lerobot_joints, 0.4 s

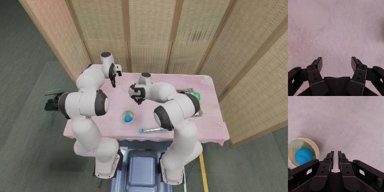R joints 32 15 -2 -128 18 137 -61, 438 43 123, -16 14 -98, 51 -83 -21, 10. L joints 3 7 0 -122 0 130 30, 559 276 217, 0 0 -100, -95 -31 0, 60. Camera -171 -36 1248, 52 4 -85, 8 -100 1
{"right_j1.pos": 32.4, "right_j2.pos": 14.6, "right_j3.pos": -2.4, "right_j4.pos": -127.9, "right_j5.pos": 18.3, "right_j6.pos": 136.7, "right_j7.pos": -60.6, "right_grip.pos": 12, "left_j1.pos": 2.5, "left_j2.pos": 7.5, "left_j3.pos": -0.3, "left_j4.pos": -122.0, "left_j5.pos": 0.0, "left_j6.pos": 129.5, "left_j7.pos": 29.6, "left_grip.pos": 70}

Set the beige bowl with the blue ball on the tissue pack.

{"right_j1.pos": 38.5, "right_j2.pos": 10.9, "right_j3.pos": 0.3, "right_j4.pos": -134.1, "right_j5.pos": 15.9, "right_j6.pos": 142.6, "right_j7.pos": -66.4, "right_grip.pos": 12, "left_j1.pos": 2.5, "left_j2.pos": 7.5, "left_j3.pos": -0.3, "left_j4.pos": -122.0, "left_j5.pos": 0.0, "left_j6.pos": 129.5, "left_j7.pos": 29.6, "left_grip.pos": 70}
